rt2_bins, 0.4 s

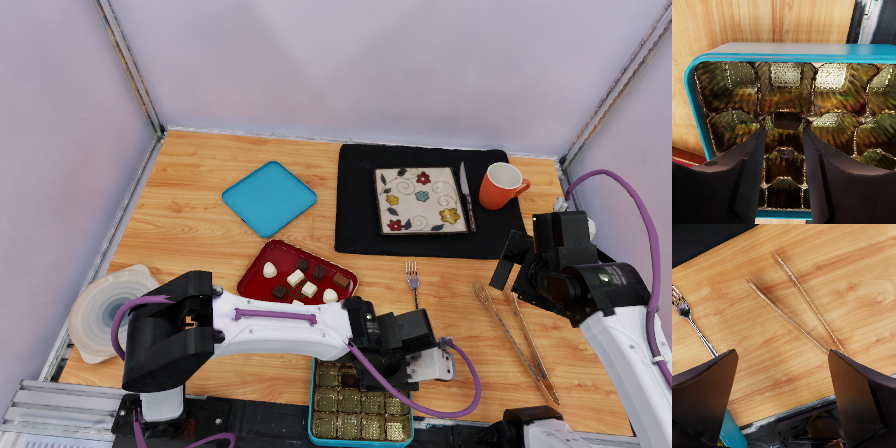R 234 -306 190, 55 -23 -80, -36 -93 2, 84. L 98 -61 60, 3 -35 -94, -100 -6 -1, 34. Camera -110 20 847, 56 2 -83, 8 -100 3

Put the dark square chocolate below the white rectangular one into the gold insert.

0 128 128 128 128 128 128 0 177 187 149 126 129 208 135
